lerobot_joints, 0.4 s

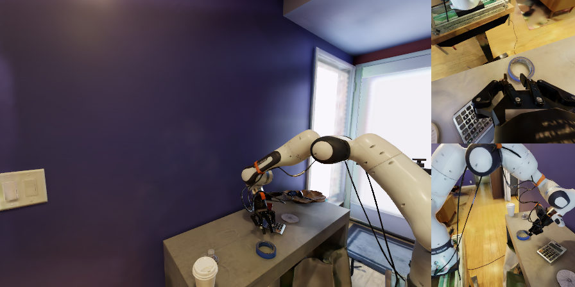R joints -13 45 4 -86 10 93 18, 531 -38 68, -56 33 -76, 52 86 -2, 41. Camera 135 740 636, 70 -71 -13, -71 -70 -1
{"j1.pos": -13.3, "j2.pos": 44.7, "j3.pos": 3.7, "j4.pos": -86.3, "j5.pos": 10.0, "j6.pos": 93.2, "j7.pos": 18.4, "grip.pos": 47}

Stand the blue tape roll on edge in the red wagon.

{"j1.pos": -13.1, "j2.pos": 42.3, "j3.pos": 4.5, "j4.pos": -90.5, "j5.pos": 9.3, "j6.pos": 93.3, "j7.pos": 16.1, "grip.pos": 47}
